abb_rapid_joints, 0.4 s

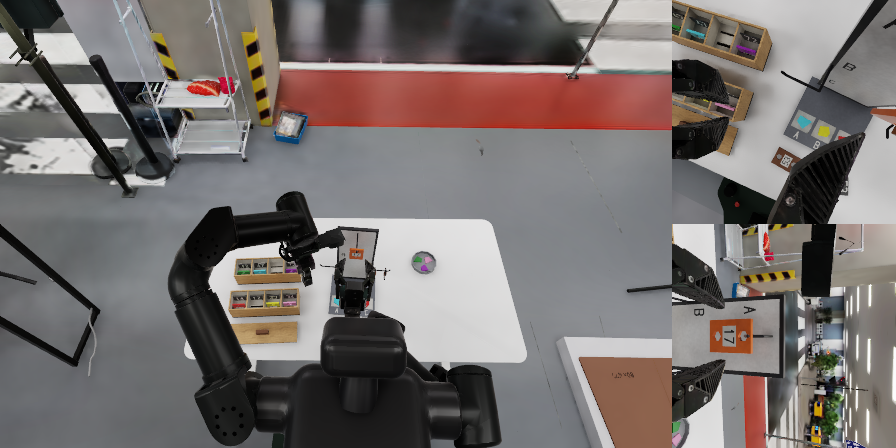R joints -9 -13 51 -135 -26 39 -70, 452 -3 294, 98 -4 -17, -4 -100 0, 61. L joints -128 27 -128 -103 102 65 -12, 416 155 220, 0 0 -100, -91 -40 0, 17. Camera -123 37 1324, 57 2 -82, 4 -100 0
T_ROB_R: MoveAbsJ [-9.5,-13.2,50.8,-134.7,-26.4,39.3,-69.6], vmax, fine, tool0;
T_ROB_R: g_MoveTo 61.0;
T_ROB_L: MoveAbsJ [-127.7,27.3,-127.7,-103.2,101.6,65.3,-12.1], vmax, fine, tool0;
T_ROB_L: g_MoveTo 17.2;

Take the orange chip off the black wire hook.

T_ROB_R: MoveAbsJ [-12.1,-13.6,50.4,-132.7,-28.8,38.3,-70.1], vmax, fine, tool0;
T_ROB_R: g_MoveTo 61.8;
T_ROB_L: g_MoveTo 18.0;
